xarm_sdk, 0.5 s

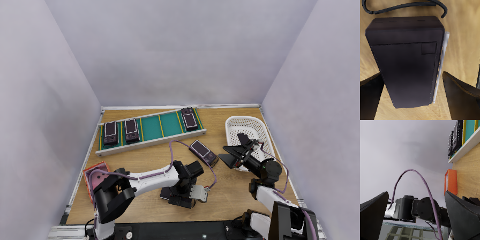R 268 -214 233, 71 70 11, 11 5 -99, 85. L 155 -5 30, -14 -12 -98, -95 31 10, 86. Camera -66 -8 887, 62 -3 -78, -5 -100 -1
right.set_servo_cartesian([268.5, -213.9, 233.1, -83.4, -2.3, -45.5])
right.set_gripper_position(842)
left.set_servo_cartesian([154.9, -4.5, 30.0, 174.4, -9.2, -107.1])
left.set_gripper_position(849)

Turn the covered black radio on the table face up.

right.set_gripper_position(850)
left.set_servo_cartesian([160.0, -6.7, 25.0, 179.3, -8.9, -107.1])
left.set_gripper_position(823)
